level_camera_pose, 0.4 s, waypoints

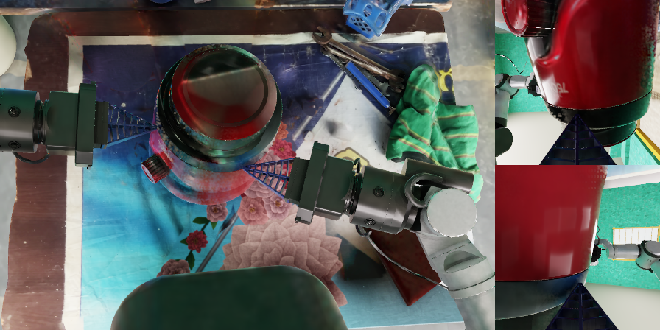R 64 768 156, -95 20 25, -26 -1 -97, 0. L -85 768 217, 97 25 2, -2 0 100, 0. Camera 977, 8 98 21, 100 -8 0
R516692289405520525474499403000 L479692304597525502498500600000

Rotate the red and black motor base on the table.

R521693291405521525475500403000 L482692300597525505495500600000
